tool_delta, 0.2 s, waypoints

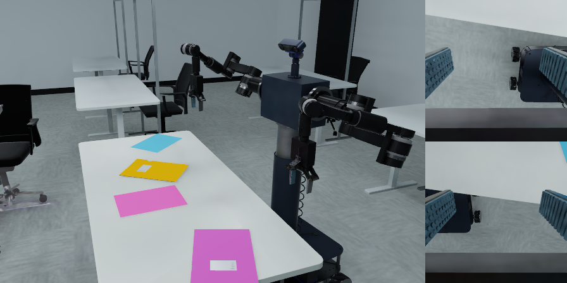R -92 586 2167, 1 100 1, -49 0 87, 84. L 349 687 1335, 1 100 -2, -50 2 87, 84. Base. Head 0 36. Camera 860, 0 34 94, 100 0 0

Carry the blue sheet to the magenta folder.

R500500500500500500500 L500500500 B510499503
